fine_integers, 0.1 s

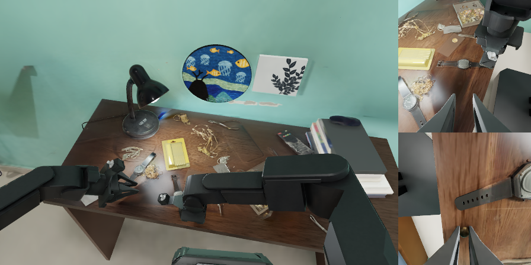R 373 39 14, 0 -1 -100, 100 -7 0, 11. L 394 217 127, 29 -76 -58, -94 -35 -1, 21. Camera 35 25 811, 65 2 -76, 7 -100 3
37329,3942,1372,22957,21349,-43,1079,39433,21746,12676,19692,-13832,10348,2148

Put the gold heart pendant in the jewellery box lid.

38231,2973,5784,23643,20687,192,577,39425,21748,12692,19696,-13839,10346,2234
